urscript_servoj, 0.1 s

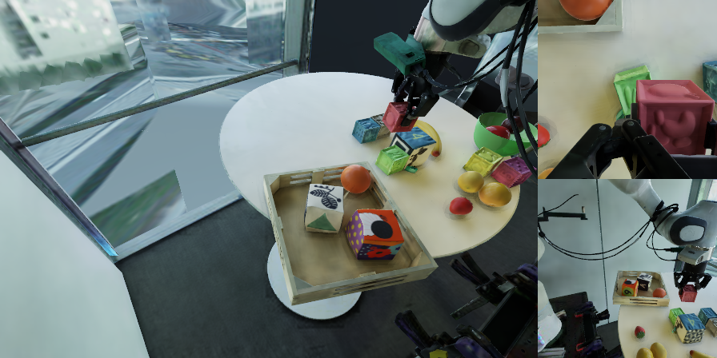R joints -18 19 5 -114 -1 133 102, 599 -142 161, 3 1 -100, 90 -43 2, 50. Camera 323 445 518, 57 -39 -72, -56 -83 0
servoj([-0.3159, 0.3277, 0.0843, -1.9830, -0.0127, 2.3254, 1.7830])
rq_move(110)

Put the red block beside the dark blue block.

servoj([-0.2692, 0.6163, 0.0799, -1.5929, -0.0556, 2.1977, 1.7276])
rq_move(225)
